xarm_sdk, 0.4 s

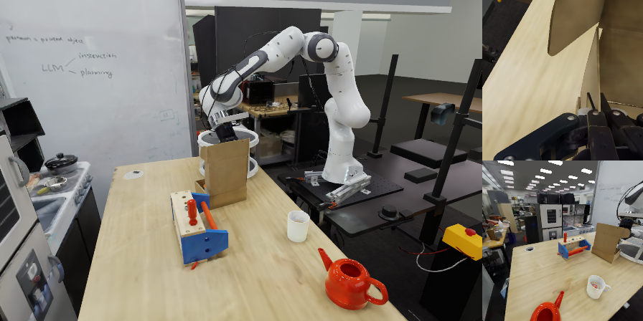R 522 -2 168, -20 63 -75, 96 29 -1, 3. Camera 904 944 610, -35 -85 -39, -92 38 0
arm.set_servo_cartesian([522.5, -1.8, 168.4, -178.9, -41.1, 106.0])
arm.set_gripper_position(33)

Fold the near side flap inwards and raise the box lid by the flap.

arm.set_servo_cartesian([530.4, -4.6, 162.0, -181.1, -46.9, 107.5])
arm.set_gripper_position(0)
